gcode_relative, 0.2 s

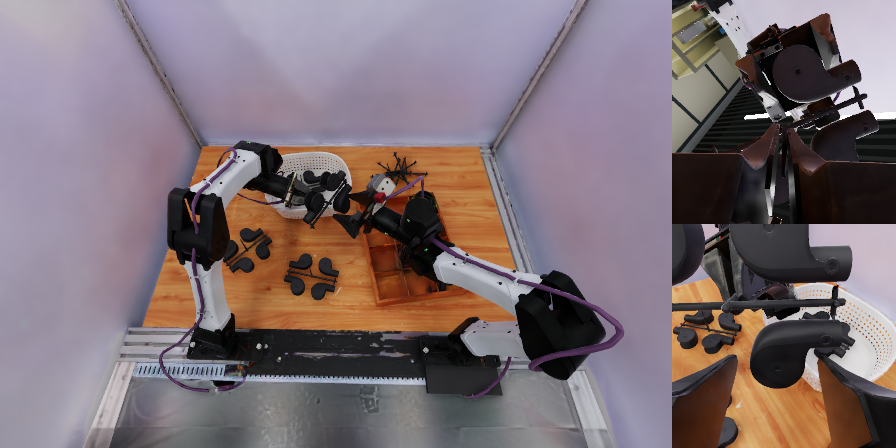R 301 -4 244, 53 85 2, 85 -53 6, 66. L 304 57 262, -27 -94 -19, 82 -33 46, 4. Camera -110 -2 853, 51 3 -86, 2 -100 -2

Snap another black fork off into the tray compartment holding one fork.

T1 G91 G1 X0.0 Y0.0 Z0.0 A0.0 B0.0 C0.0 S67.0
T2 G91 G1 X0.0 Y0.0 Z0.0 A0.0 B0.0 C0.0 S0.0
